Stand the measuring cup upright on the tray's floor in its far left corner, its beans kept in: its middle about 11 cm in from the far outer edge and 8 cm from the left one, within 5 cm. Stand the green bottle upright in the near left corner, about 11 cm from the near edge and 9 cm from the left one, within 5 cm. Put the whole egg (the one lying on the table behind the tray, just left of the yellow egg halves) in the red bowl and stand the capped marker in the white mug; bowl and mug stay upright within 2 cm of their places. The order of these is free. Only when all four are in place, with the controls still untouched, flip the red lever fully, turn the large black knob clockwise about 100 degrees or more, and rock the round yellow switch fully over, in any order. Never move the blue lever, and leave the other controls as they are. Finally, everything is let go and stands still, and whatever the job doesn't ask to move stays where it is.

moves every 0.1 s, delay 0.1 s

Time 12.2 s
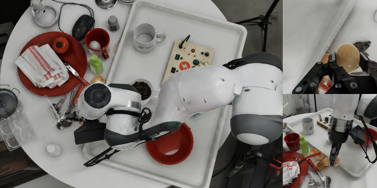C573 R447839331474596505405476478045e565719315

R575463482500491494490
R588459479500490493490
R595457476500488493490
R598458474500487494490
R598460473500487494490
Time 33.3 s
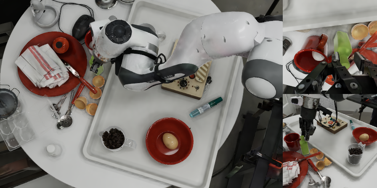C573 R459830380472595512457499410028e575716338

R488505505502500501476
R489505504502500501482
R490505505502500501482
R493505504501500501482
R496504504
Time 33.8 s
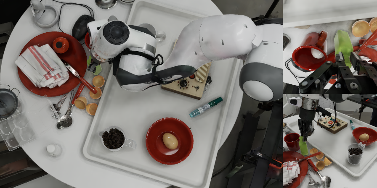C573 R456831380471595513458500409018e574719338

R499504503
R501504502
R502504502
R503495497
R504486492
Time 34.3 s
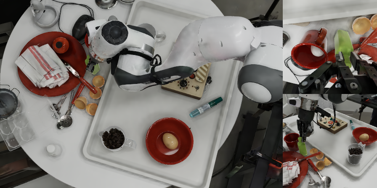C573 R455831381470594514458500409018e574720337

R504467489
R504448486
R505449489
R507457492
R509470494
R511481494
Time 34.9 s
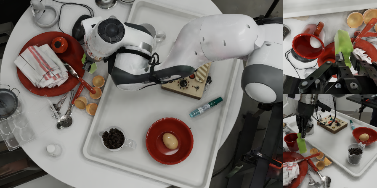C573 R453822379470594514459501409018e574714336

R511486495
R510486496
R509486497
R508490496
R507497494
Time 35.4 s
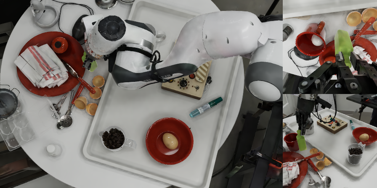C573 R454817379470594515458501409018e575711336

R506504492
R503507493
R500507496
R498503500
R496501502
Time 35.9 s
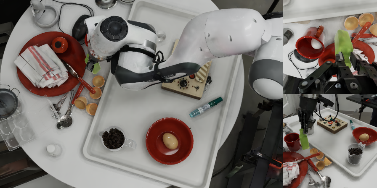C573 R456817377472595513458500409018e576707336

R496500503
R496500503
R497501502
R497501502
R497501502
R497501502
R497501501
R497501501
R498502501
